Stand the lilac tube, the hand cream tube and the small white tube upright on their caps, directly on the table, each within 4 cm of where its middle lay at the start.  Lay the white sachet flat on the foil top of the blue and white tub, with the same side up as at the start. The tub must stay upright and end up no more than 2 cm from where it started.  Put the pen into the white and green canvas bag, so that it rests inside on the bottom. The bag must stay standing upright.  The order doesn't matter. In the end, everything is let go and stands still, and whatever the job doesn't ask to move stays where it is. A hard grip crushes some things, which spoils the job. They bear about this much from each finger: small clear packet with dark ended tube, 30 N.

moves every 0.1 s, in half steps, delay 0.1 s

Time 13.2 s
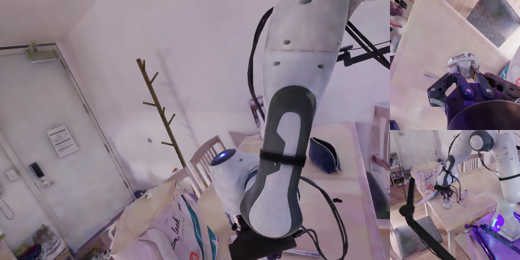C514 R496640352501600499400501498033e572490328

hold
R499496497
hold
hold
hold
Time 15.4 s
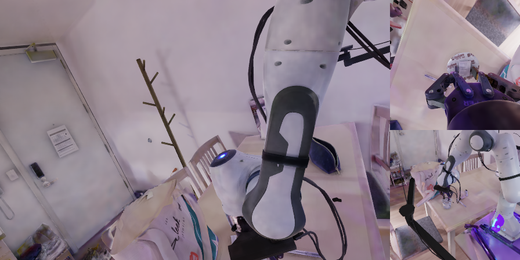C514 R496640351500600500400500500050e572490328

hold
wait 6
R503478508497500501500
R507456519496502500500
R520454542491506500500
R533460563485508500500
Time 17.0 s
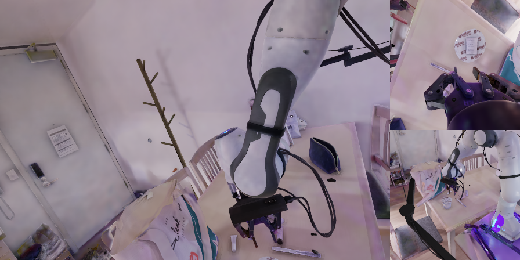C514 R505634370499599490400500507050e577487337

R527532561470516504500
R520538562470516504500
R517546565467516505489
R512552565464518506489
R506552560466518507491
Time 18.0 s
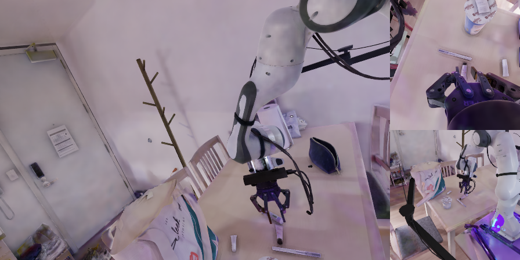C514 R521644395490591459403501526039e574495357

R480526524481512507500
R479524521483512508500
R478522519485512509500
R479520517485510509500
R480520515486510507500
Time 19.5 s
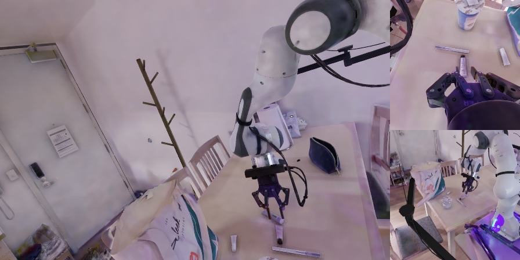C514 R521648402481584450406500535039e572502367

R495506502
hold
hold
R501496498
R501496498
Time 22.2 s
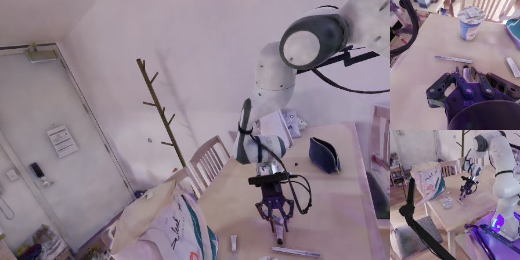C514 R519653391477573435406501534039e570509373

R486534502496500505500
R486534502
R488536503
R488532508
R489530510
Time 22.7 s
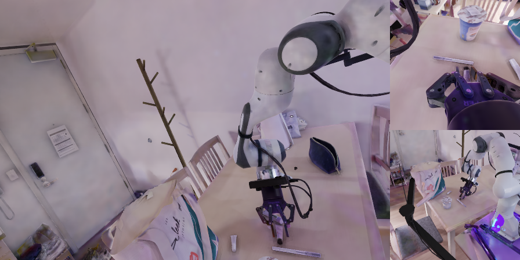C514 R518656389477571434406501534039e569511374

R490526513
R492524514
R492522514
R492520514
R492520514
R490520513
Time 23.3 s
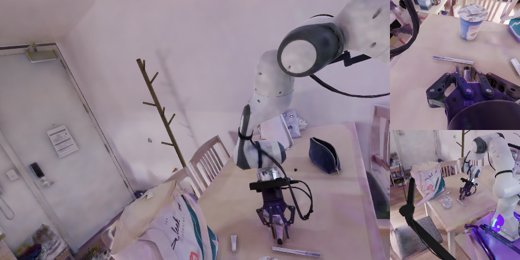C514 R518657389477571433406501534039e569512375

R492520512
R496516509
R498510505
R498504504
hold
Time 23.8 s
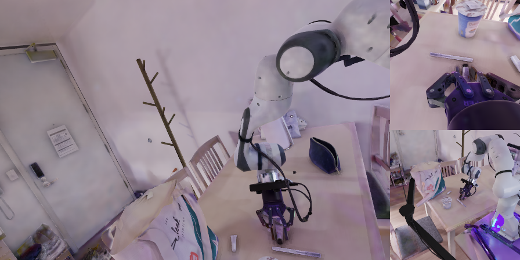C514 R517660391476570433406500534039e568515376

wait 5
R502498496
R502498496
R502496496
R502496496
R503496497
R503496497
R503496497
R503496497
R501496498
hold
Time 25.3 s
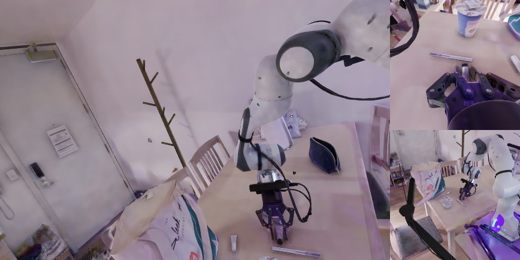C514 R517660391476571434406500534039e568515376

hold
hold
hold
hold
R502502501499500497476
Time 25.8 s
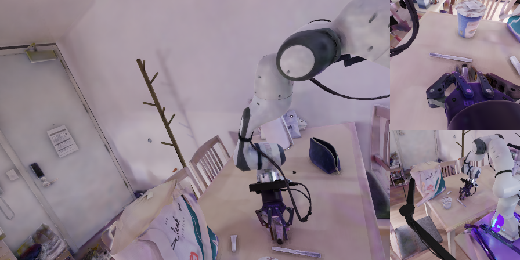C514 R517659391476571434406500534039e568514376

R502502501499500497476
R502502501499500497478
R502502501498500499488
hold
hold
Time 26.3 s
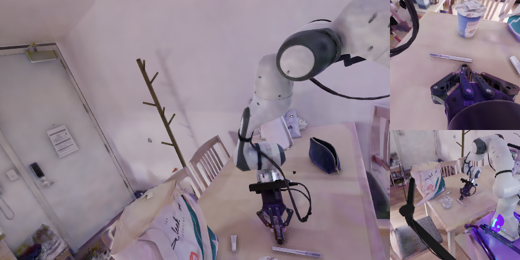C514 R517659391476571434406500534015e568514376

hold
hold
hold
hold
hold
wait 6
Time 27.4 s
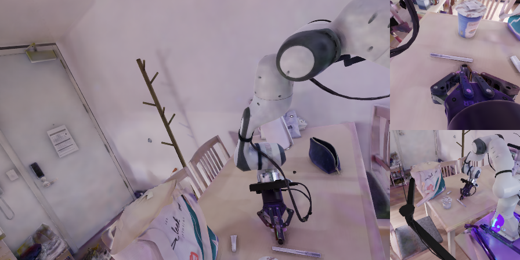C514 R517659391476570433406500535015e568514376

hold
R496478498507496499500
R497458492512494497500
R497444483520488494500
R496436476528486491500
R498438466538482489500
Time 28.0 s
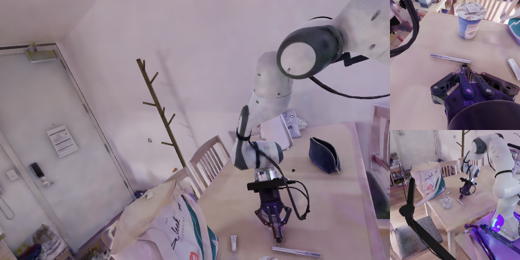C514 R515655391480574436405500530015e568510371

R500442456543480489500
R505450452547478488500
R507456451549476489500
R511464452552476493500
R512466455551476495500
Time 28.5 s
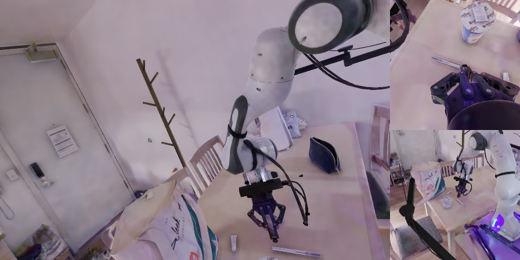C514 R512649384494590456401501515015e568500357

R514470460552476497500
R516472465551476499500
R515474472552476502500
R516474479552478502500
R517478486553478504500
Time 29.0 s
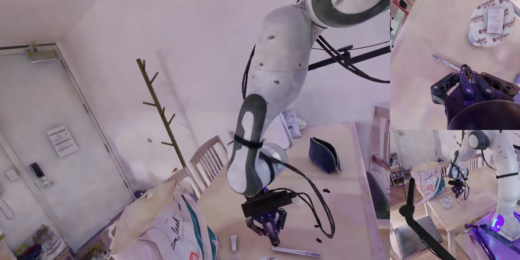C514 R511648378502599487400502499015e569494342

R516480490552478506500
R519484498550480510500
R520488505550482510500
R521494516550482512500
R522504528551484512500
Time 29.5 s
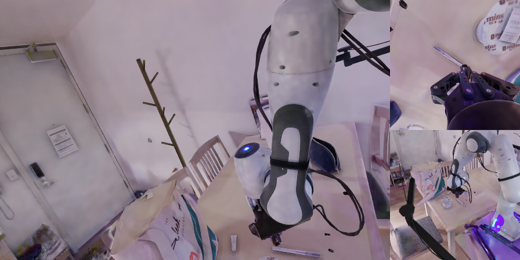C514 R512646379499598519401501487015e567494326

R523514541551484512500
R524520553554486512500
R525524562556486512500
R524526568556488512500
R518518552542490510500
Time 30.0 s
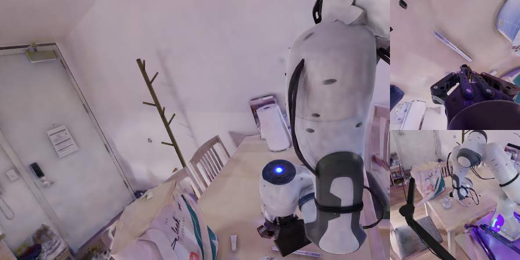C514 R516650388490587548402500480015e560506308

R515518549538492509500
R511514543533492510500
R506510540530494511500
R504512530524494509500
R502514521518494508500
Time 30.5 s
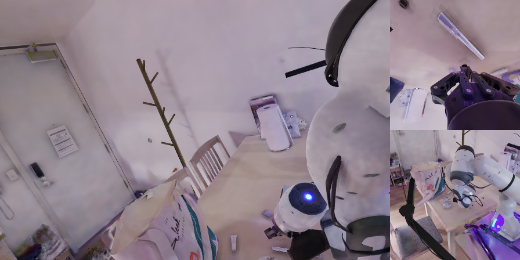C514 R519655396486576563403501477015e554524296

R499514511515496507500
R499514506510496507500
R499512502508496506500
R500512500506496507500
R502512496504498506500
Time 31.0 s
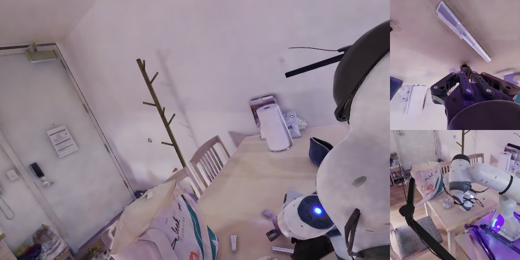C514 R519658398484572567403502475015e552533292

R502508495502498505500
R503506493
R504506491
R504506491
R504506491
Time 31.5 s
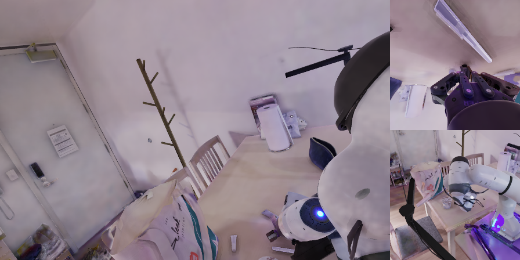C514 R519658399483571568403501475015e552536291

R504506491
R504504491
R504504491
R504504491
R504504491
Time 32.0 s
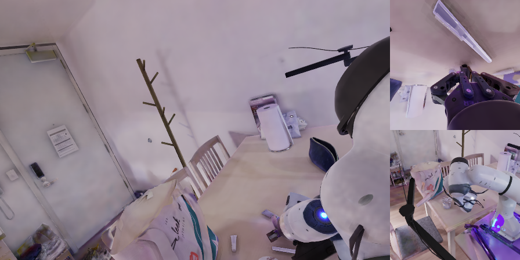C514 R519658399482570569403499475015e551537291

R502504495
R503504497
R503504497499498497534
R503504497499498497534
R503502499499498497533
R501496503499498497523
R498492505500500500514
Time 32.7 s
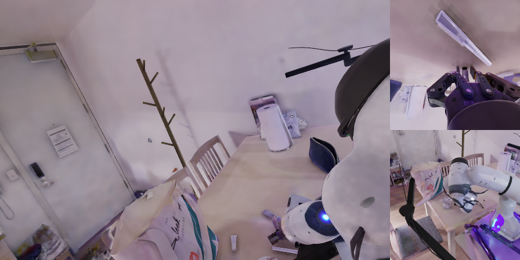C514 R519660398482571568403500475045e551537291

R498492505500498500505
R496492505
R498492504
R498494499
R499494497
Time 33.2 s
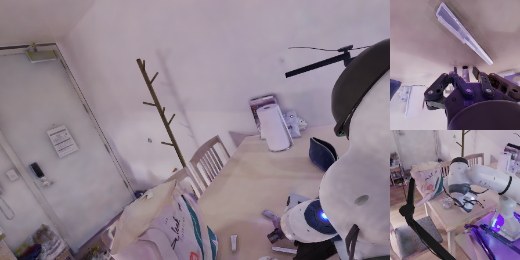C514 R519660399482571568403500474050e551537292

R500496496
R500496496
R501496498
R506480487
R511462476498502499500
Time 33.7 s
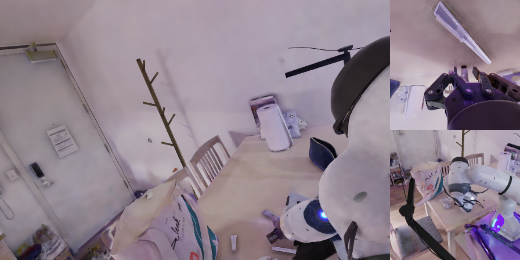C514 R518659398481571568404499474050e552534292

R514440465495500498500
R519422454489498495500
R523406445482496492500
R527396440475496488500
R528388438463492485500
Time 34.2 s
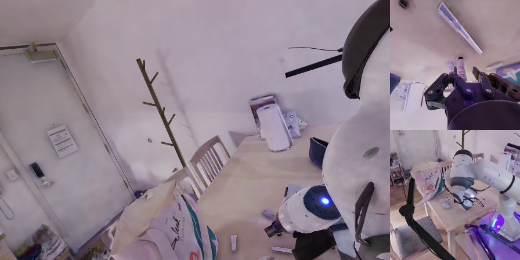C514 R518645394480573565404499471050e559519293

R527386435451488482500
R525394441444484479500
R522406442437482478500
R517422444435482479500
R509434447437480480500
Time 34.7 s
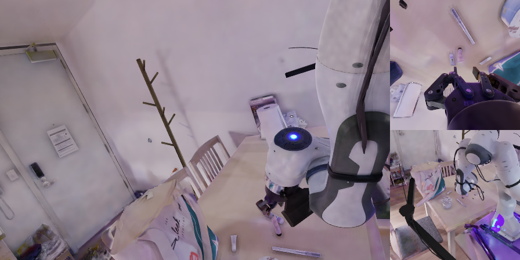C514 R520624390486589544407503464050e580489307

R500444452439480479500
R486446463443480481500
R474450475448480479500
R470456489456482480500
R470460499467486485500
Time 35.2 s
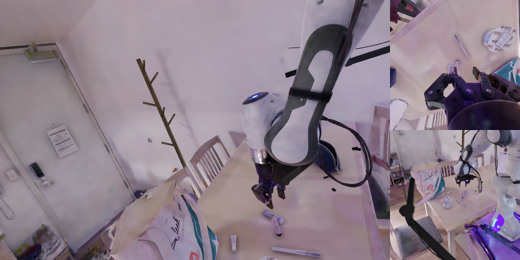C514 R522616383497600508412501452050e597477326

R466464511474488486484e474508528
R471472511479492488484
R469480510478490481487
R466504511476488471500
R461524517473484463500
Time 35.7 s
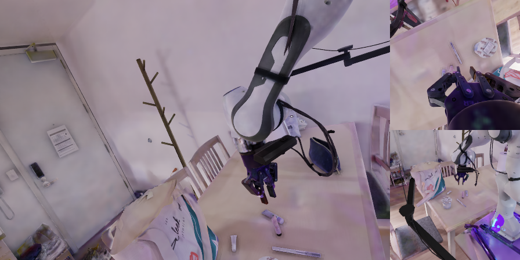C514 R517610382501599484417492446034e592480334

R454556528473482459500
R450586532472482454500
R464586530483486459500
R469602525483488459500
R471608520480486458500
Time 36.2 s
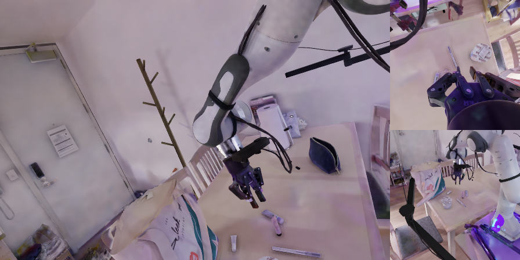C514 R509617385518592466422492437034e569494333

R477590516484490464500
R485596519484490462500
R493596516484492462500
R497594512484492462500
R499580511488494468500
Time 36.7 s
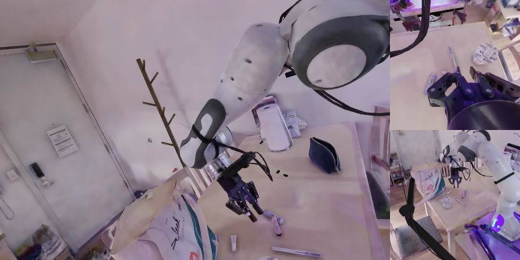C514 R505629386533583455427493432034e554511340

R505574509492496470500
R509566504495498473500
R513560501496498474500
R513558500498498475500
R515554500497498477500
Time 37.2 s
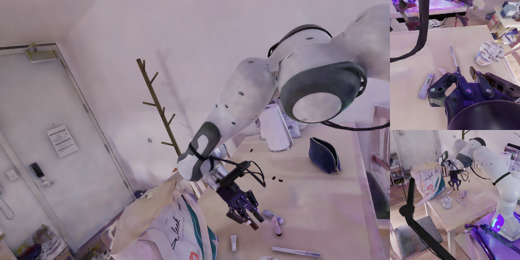C514 R505636387541577451429493430034e548523347

R516552499499500478500
R518552499499500478500
R519550498500500476500
R519548498499500478500
R519542498503500479500
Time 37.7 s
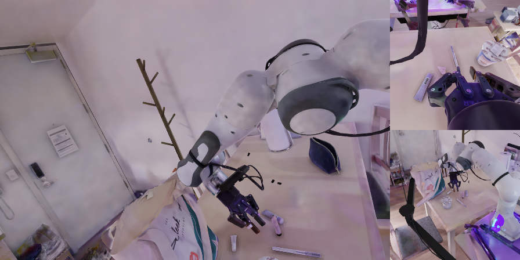C514 R505640387544574449430493429034e547528349

R519538498505502480500
R519532498505502480500
R518530495504502482500
R520530496506502483500
R520530496506502483500
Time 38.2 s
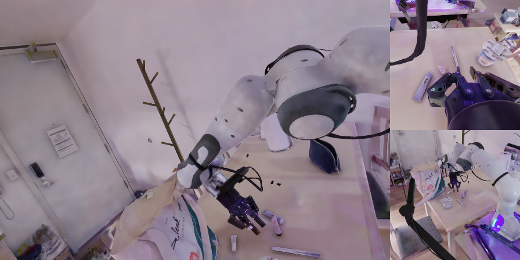C514 R505641388545573449430493429034e546531350

R519528498506502483500
R513522500507502485500
R508512502507502490500
R503500503505500494500
R503492503
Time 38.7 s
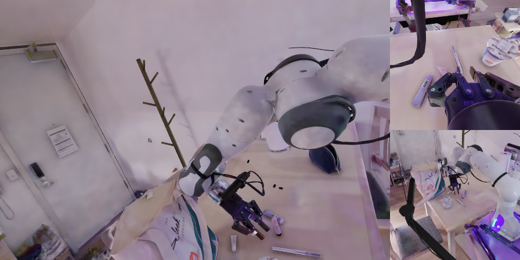C514 R507646387550570449429499430034e545535351

R501490503
R502492501
R503494499
R503496499
R503496497
